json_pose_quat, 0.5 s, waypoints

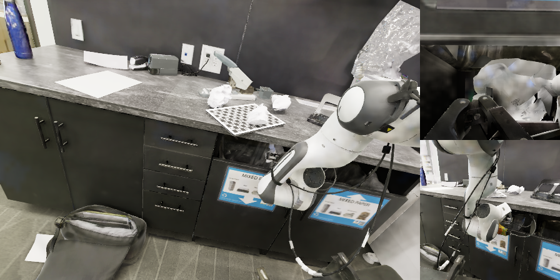R 715 -179 -144, 86 -24 -44, 27 96 0, 58. Camera 35 370 368, 81 -25 -53, -18 -97 19
{"arm": {"position": [0.715, -0.179, -0.144], "rotation": [0.523, 0.114, 0.841, -0.073], "gripper": 0.058}}

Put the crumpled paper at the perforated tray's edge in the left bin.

{"arm": {"position": [0.729, -0.176, -0.145], "rotation": [0.551, 0.112, 0.824, -0.075], "gripper": 0.088}}
